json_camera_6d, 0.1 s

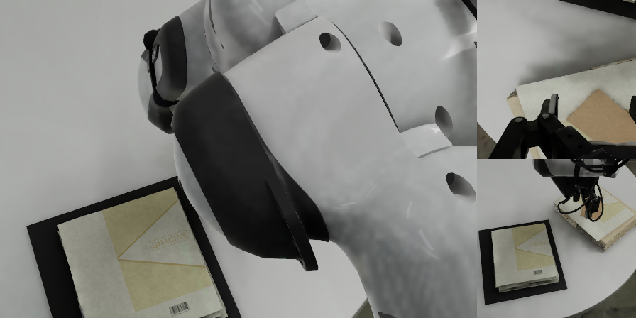R 22 -13 1105, 2 56 83, -57 -67 47, 73. Camera 1032, 0 -55 -84
{"arm": {"position": [0.022, -0.013, 1.105], "rotation": [-0.824, 0.480, -0.302, -0.567, -0.674, 0.474], "gripper": 0.073}}

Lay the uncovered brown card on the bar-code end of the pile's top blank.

{"arm": {"position": [0.045, -0.047, 1.142], "rotation": [-0.368, 0.779, -0.507, -0.930, -0.302, 0.211], "gripper": 0.076}}
